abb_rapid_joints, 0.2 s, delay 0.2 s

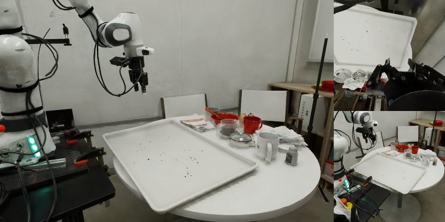R joints 7 -5 3 -147 5 149 2, 467 81 264, 10 6 -99, -7 100 5, 68. Camera 51 -807 451, 51 81 -29, 84 -54 -3
MoveAbsJ [6.7,-4.9,2.5,-147.3,4.9,149.4,1.7], vmax, fine, tool0;
g_MoveTo 68.3;

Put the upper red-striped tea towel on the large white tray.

MoveAbsJ [10.9,21.8,0.6,-125.5,-5.5,160.6,17.9], vmax, fine, tool0;
g_MoveTo 61.9;
